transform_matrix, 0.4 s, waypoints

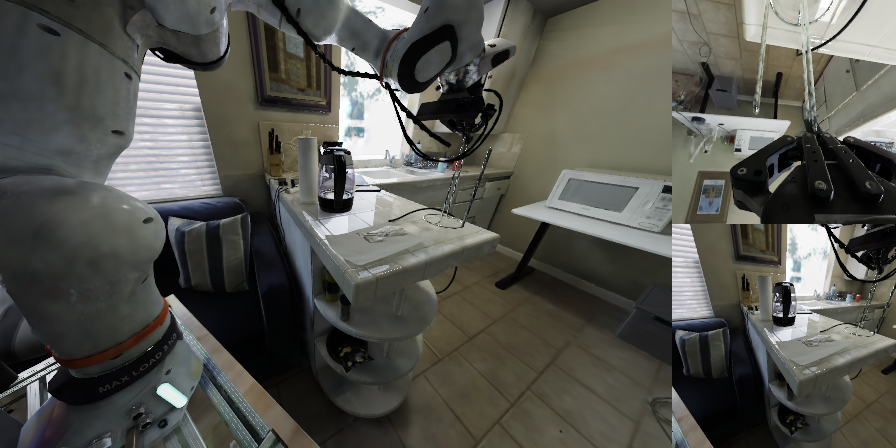R 734 -340 291, 66 -23 -71, 33 94 -1, 4. Camera 26 -373 288, 75 51 -42, 57 -82 3
matrix: -0.674 0.328 0.662 0.734 0.229 0.945 -0.235 -0.340 -0.702 -0.006 -0.712 0.291; gripper: 0.004

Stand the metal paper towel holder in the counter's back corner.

matrix: -0.662 0.334 0.671 0.741 0.232 0.942 -0.240 -0.347 -0.713 -0.003 -0.701 0.271; gripper: 0.001
